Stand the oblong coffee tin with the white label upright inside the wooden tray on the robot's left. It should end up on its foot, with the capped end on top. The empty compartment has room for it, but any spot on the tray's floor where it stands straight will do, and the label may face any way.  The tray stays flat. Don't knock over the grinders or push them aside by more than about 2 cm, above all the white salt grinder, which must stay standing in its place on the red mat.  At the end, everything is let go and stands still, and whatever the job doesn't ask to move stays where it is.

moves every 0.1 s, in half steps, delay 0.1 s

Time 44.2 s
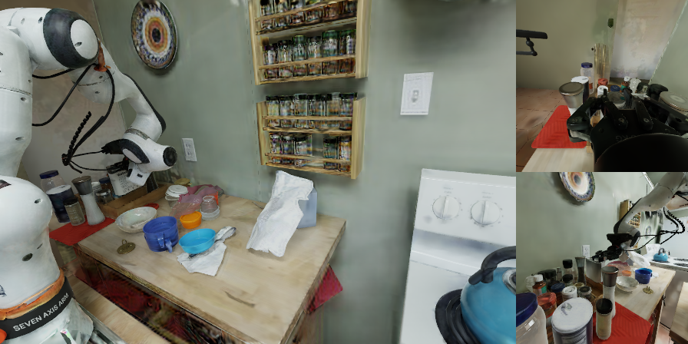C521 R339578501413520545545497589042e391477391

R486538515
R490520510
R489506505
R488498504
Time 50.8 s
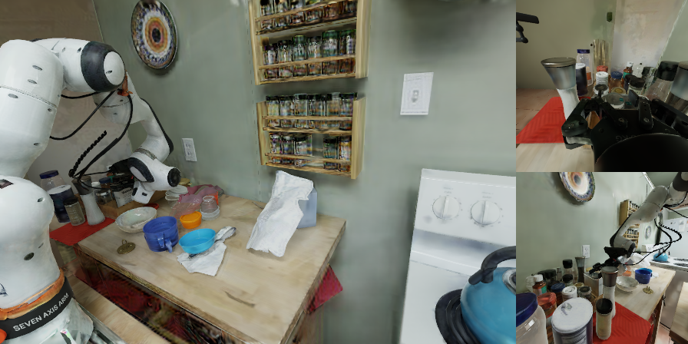C521 R339595503413519545546500589063e395487402

R584362445
R566396445
R539436452
R510470463496494501500
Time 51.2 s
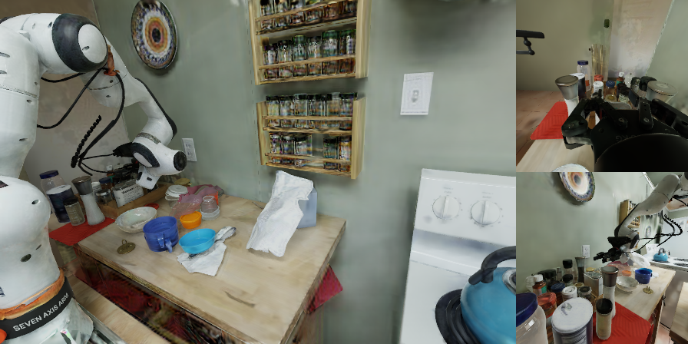C521 R350579501414519547548499588063e395478392

R495488472496494501500
R493494480497494502500
R496492484497494502500
R496490488
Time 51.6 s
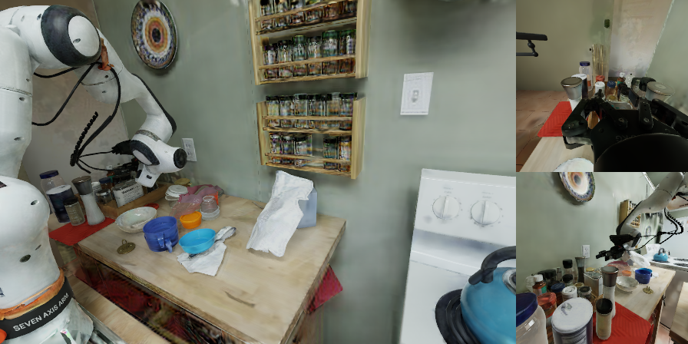C521 R350578498413519546547500588063e394476389

R501490492
R505490497
R506494498
R504498499
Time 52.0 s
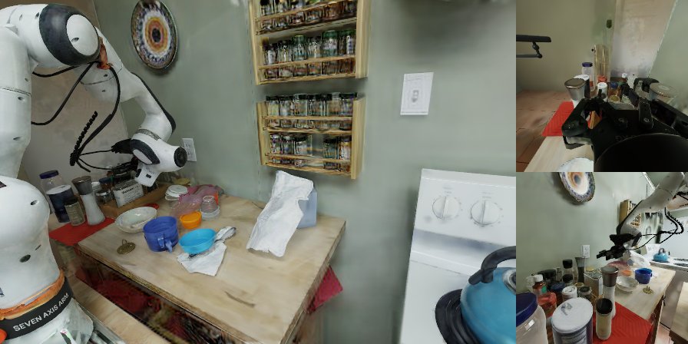C521 R350577497412519544545501589063e394475389

hold
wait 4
R518492494
R537484486
R577472474496506488492
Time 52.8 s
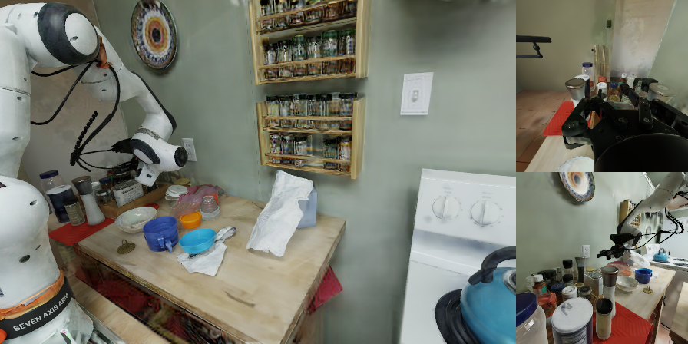C521 R351576496412519544545501589063e394475388

R609464463491514477492
R641460456485524462486
R657462451480530448492
R667470452476534439487
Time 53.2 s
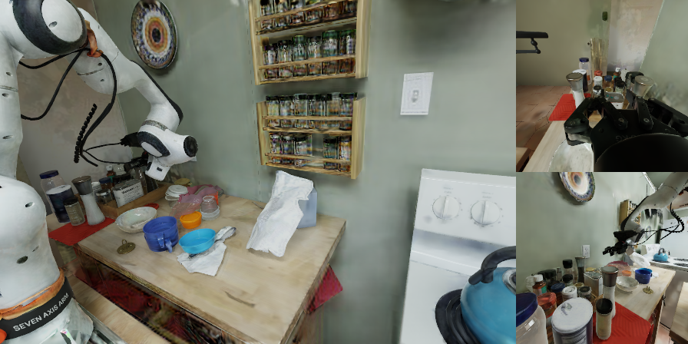C521 R368573492418530548550500586050e393470380

R670478452475536437493
R672492455475538437487
R675506458476538439492
R675522463476538439487
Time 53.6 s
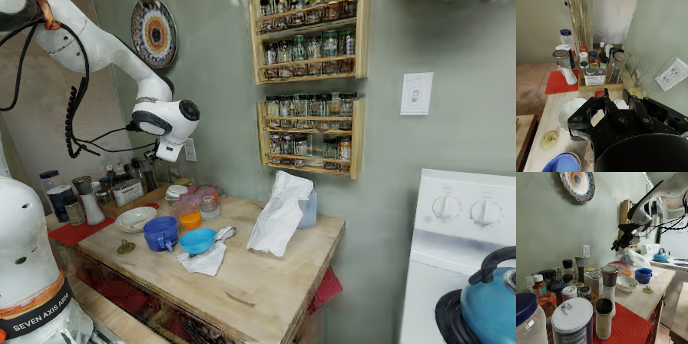C521 R395570486441560555564492577034e386464365

R676532467476536439492
R675544473477536440487
R672550480477534440492
R672562485477534440487
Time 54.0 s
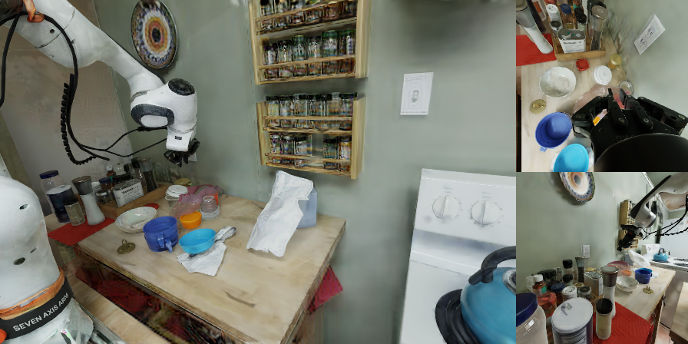C521 R422574480474581553573480566019e384463361

R669574492477534440492
R652584502479530446487
R610574512485522459492
R593568517488518467495
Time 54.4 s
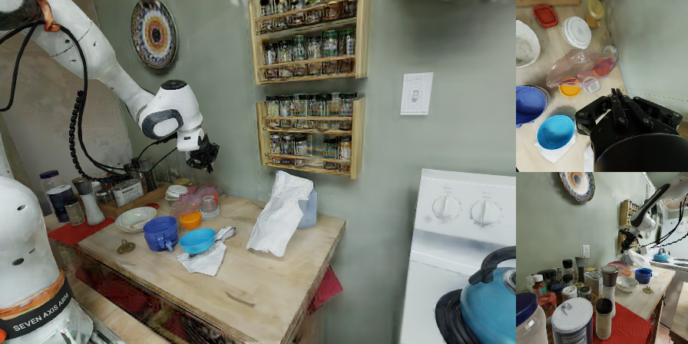C521 R447583475509590543575465556003e388465366

R577558518493516470500
R578562523493516470500
R571558528495514472500
R581572533491516467500
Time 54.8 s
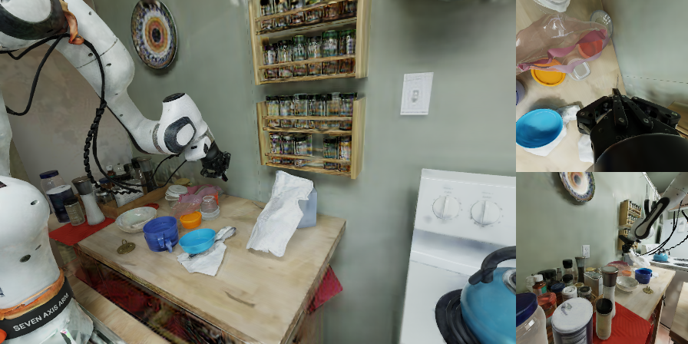C521 R460592472527590535574458552000e393468374

R572560539492512469500
R593580547495506476500e501578635
R615598553499500481500
R623608552501496487500
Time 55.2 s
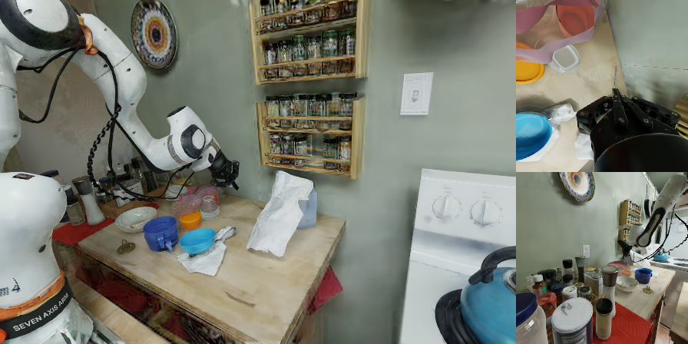C521 R470601472539588528574452547000e394474386

R625614548500494490500
R607598549501492494500
R587580553502490496500
R561554555504490495500
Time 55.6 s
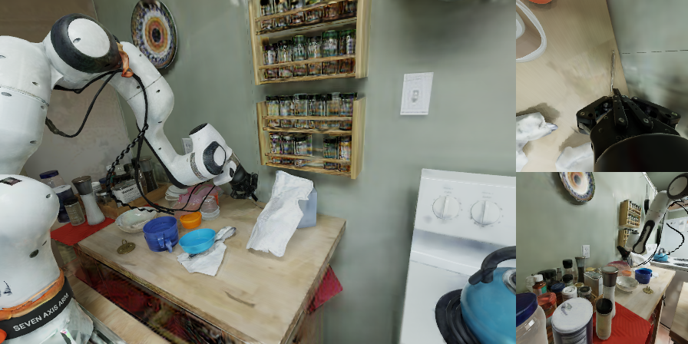C521 R486615473542587526574451547000e403485398

R545536552504490495500
R524524547502490496500
R510518542503490498500
R503514535503490498500
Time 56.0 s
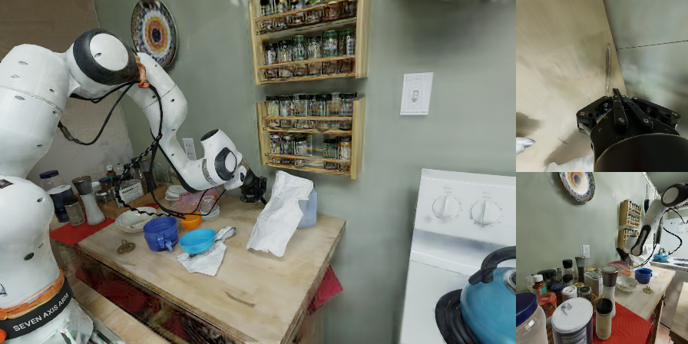C521 R493619476542587527573450546000e409490401

R501514529502490499500
R501514526500492497500
R501514526500492497500
R502512523500492497500
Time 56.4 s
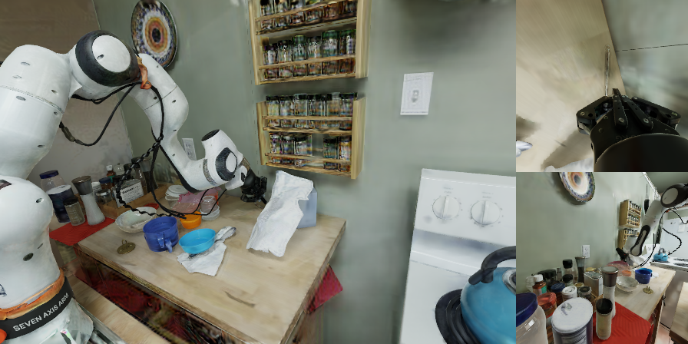C521 R493619477542586527573450547000e410491401

R501510519500494497500
R503506510
R502502503
hold
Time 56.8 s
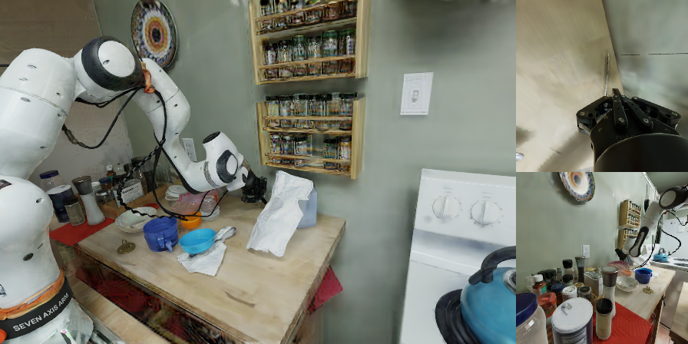C521 R493621480542586529571449549000e410493403

R500496497
R500496497
R499496496
R499496496
R499496496
R499496496
R498496497
R498496497
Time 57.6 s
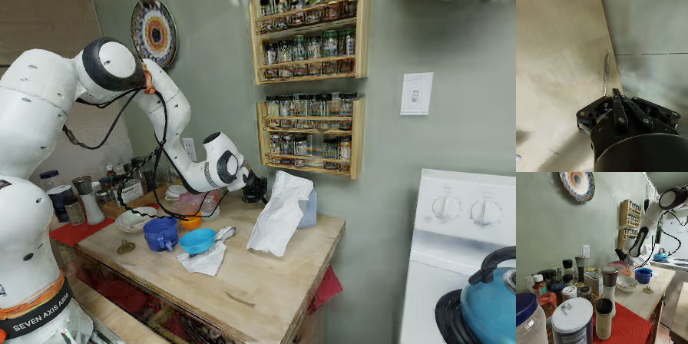C521 R494621480542586529570449549000e410494403

R496498498
R496498498
R496498498
R496498498
R496498498
R496498498
R496498498
R498498497
R498500497
R498500497
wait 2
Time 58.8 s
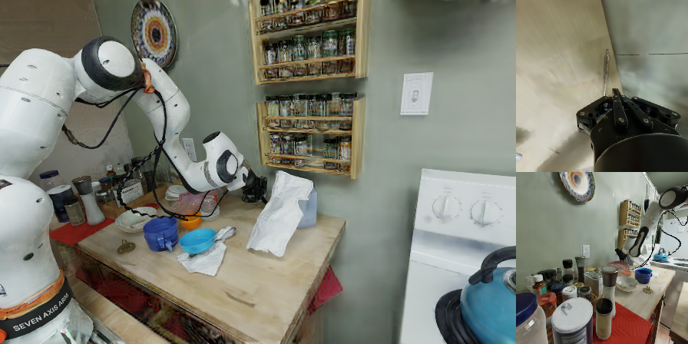C521 R494621480542586529570449549000e410494403

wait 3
R503506500
R507510503
R511514505
R515518507
R517522507
R521528509
R525532511
R525530514
R523530518
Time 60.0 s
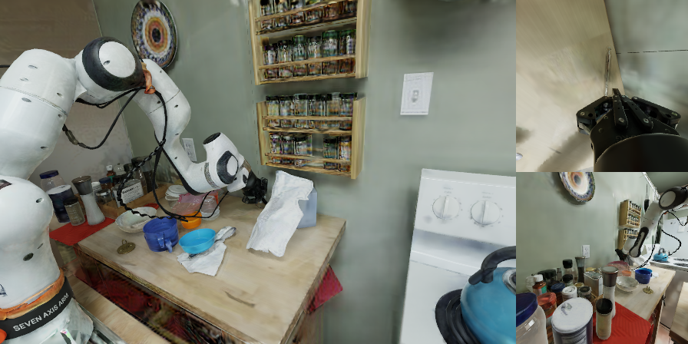C521 R494622479542586528571449549000e410494403

R518532519
R517534520
R516534518
R517534520
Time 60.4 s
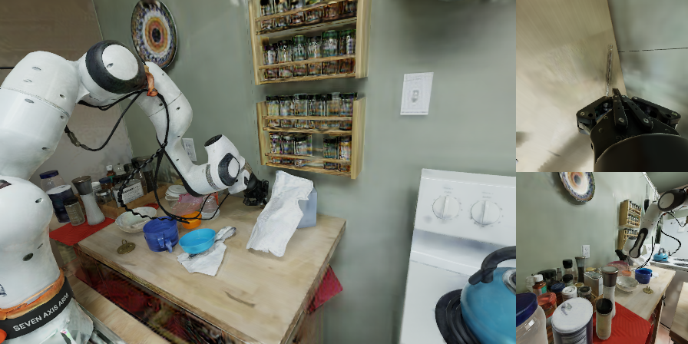C521 R495624479542586527571450550000e411495404

R517534520
R517536520
R513530518
R509524516
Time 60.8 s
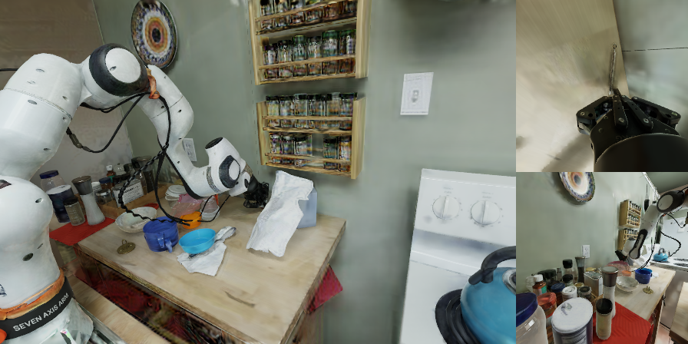C521 R495626479542587527571450550000e411497405

R504522512
R500520507502502503500
R495520503
R490520500500504507500
R487522495497506510500
R481522491495508513500
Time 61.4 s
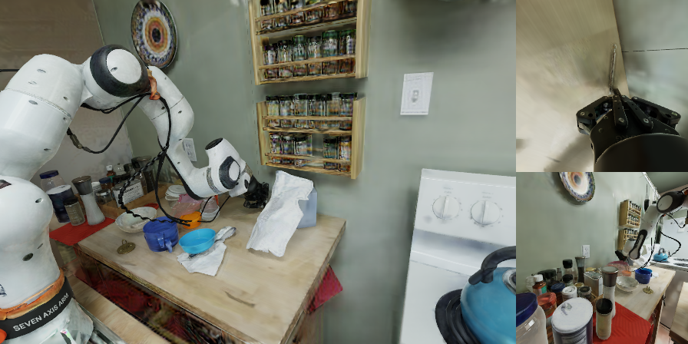C521 R495627479542586527571450550000e412497405

R500500500500500500500
R500500500500500500500
hold
hold
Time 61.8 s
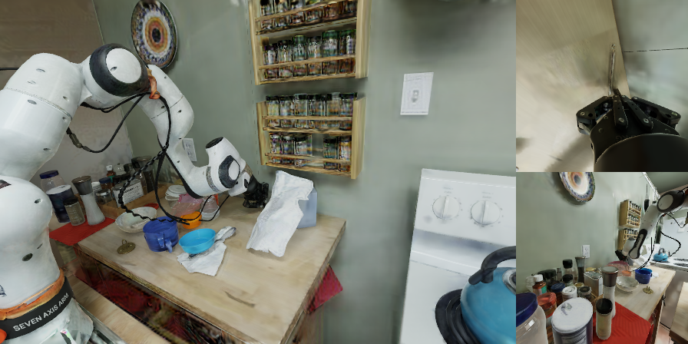C521 R494627479541587527572451549000e412497404

hold
R503504505
R507506510503496500500
R507508513
R505508511
R504510509
R501510504500498503500
R494510499499500506500
R490510497497502507500
R490508493496504508500
R485508489494504512500
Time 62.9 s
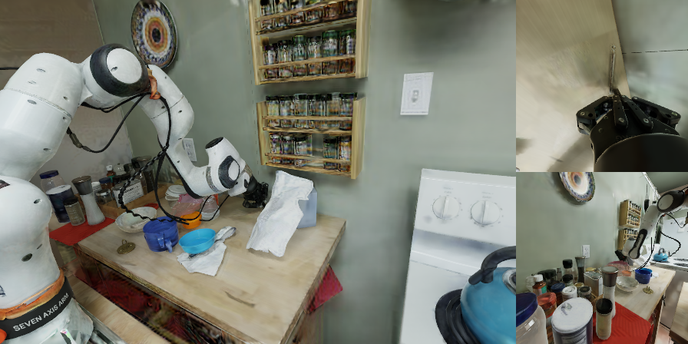C521 R494627479541587527572451549000e412497404

R481508484492506513500
R479510481490508514500
R480510482492508513500
R484510484494506512500
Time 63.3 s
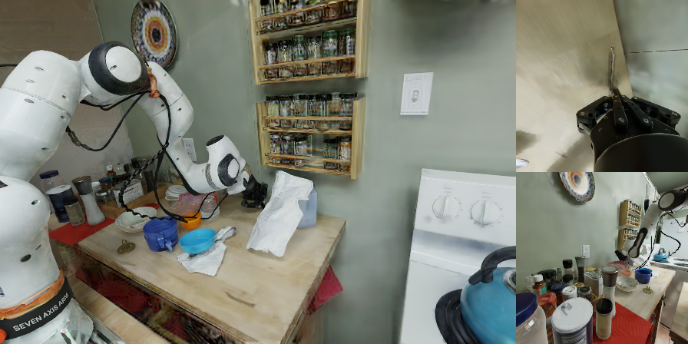C521 R492627478538589524575455549000e413495403

R487510489496504508500
R490510490497504507500
R493510490497504507500
R494510492497504507500
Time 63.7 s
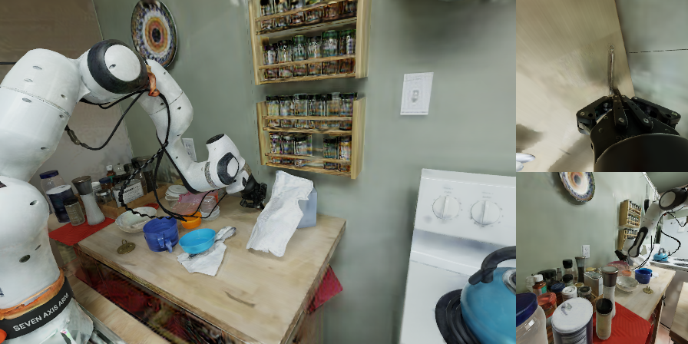C521 R491627477537590523576457548000e413494402

R494510492496502505500
R495508494
R497508495
R498508497
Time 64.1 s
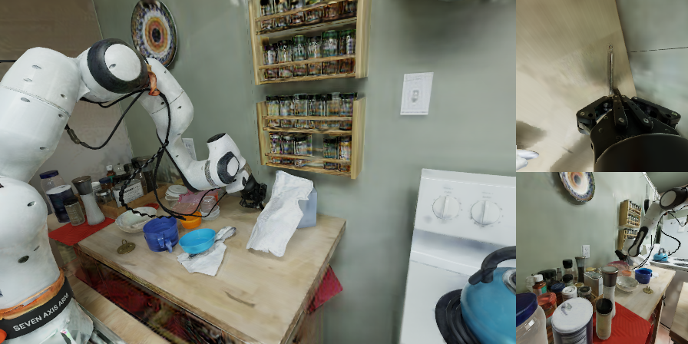C521 R491627477535591522577459548000e414494401

R499508498
R499508498
R493506493498502504500
R487504489496504505500
R481504484494506509500
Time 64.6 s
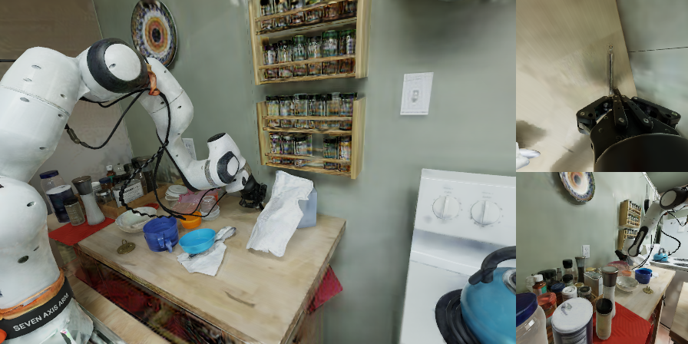C521 R490627476535591521578459547000e414493400

R477504482493506510500
R478504484494506509500
R480504482494506509500
R481504484496506508500
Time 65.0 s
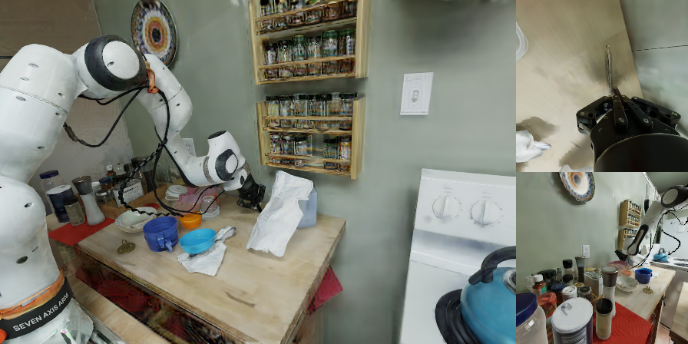C521 R487627474531594517582465546000e414492399

R485502486496504508500
R491496491499504506500
R493494493
R497494495
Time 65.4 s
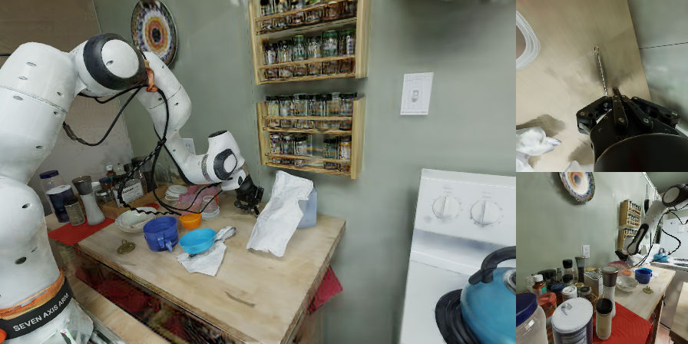C521 R485628472527595514584469544000e414491398

R499494498
R503494500
R504494502
R504494502
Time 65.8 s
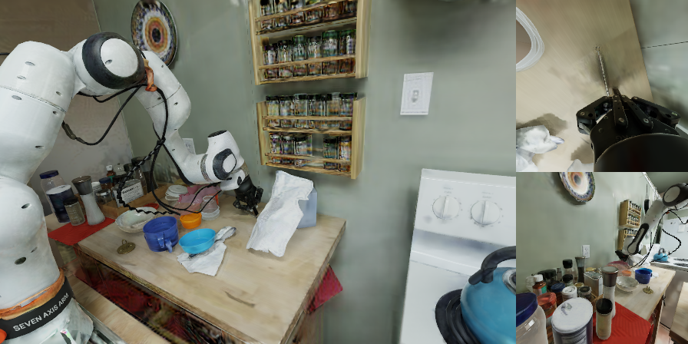C521 R484628472527595513585470544000e414490398

R504494502
R504494502
R505494504
R505494504
R505494504
R504496502
R504498502
hold
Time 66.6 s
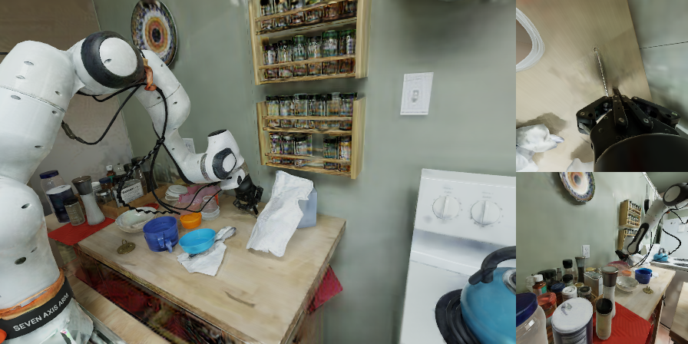C521 R484627472527595514585470544000e414490397

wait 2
R503494500
R503486500
R500470497
R498454494
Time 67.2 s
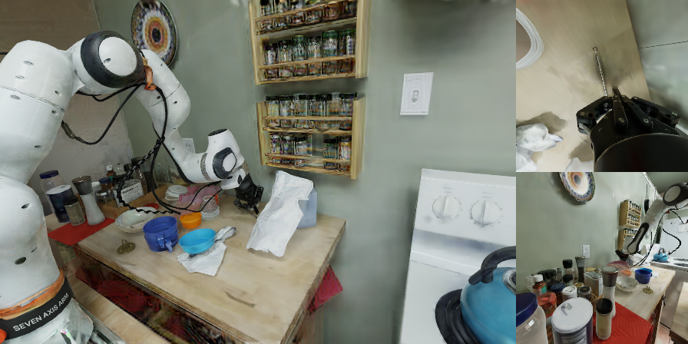C521 R485626472527595514584469544000e413489397

R484432474498500501535
R473414455497500502535
R459404436495502503540
R450400423495502503540
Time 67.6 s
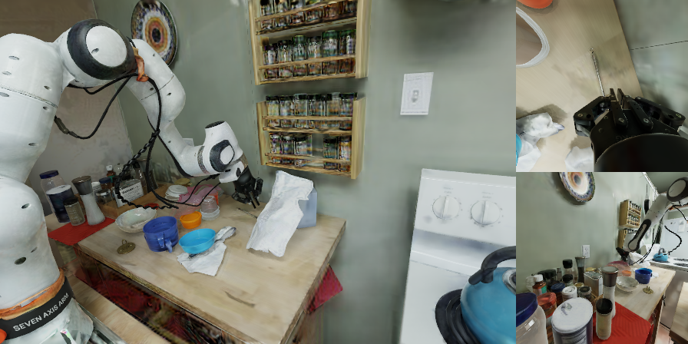C521 R484618471528595516584468544017e411484392

R444400415495502503540
R440402413495500503540
R442400416494500502540
R446396421494500502540
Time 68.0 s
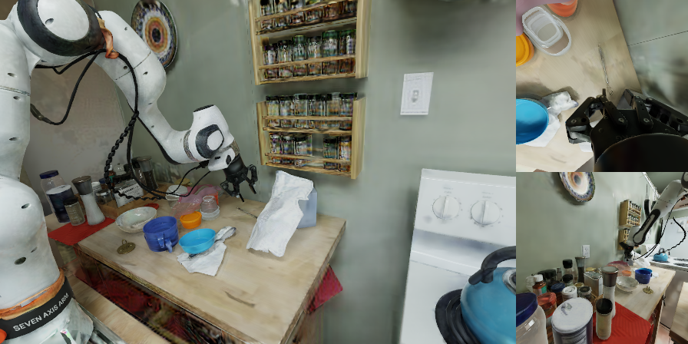C521 R478604462527595516584468543051e403474380

R460424440496500501532
R474452460496500501524
R484480474496500501515
R492498486494500499506
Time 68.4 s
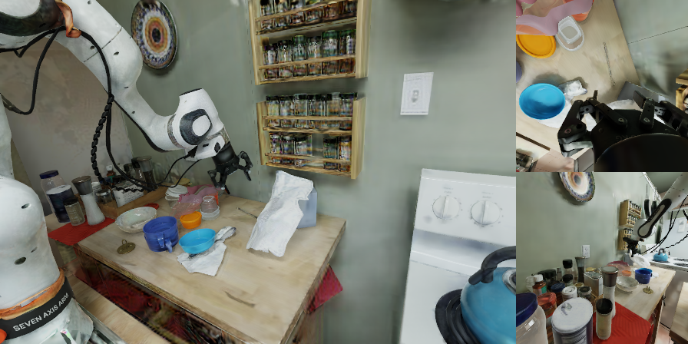C521 R473592454527595516585469543084e396467369

R497502492
R499502496
hold
hold
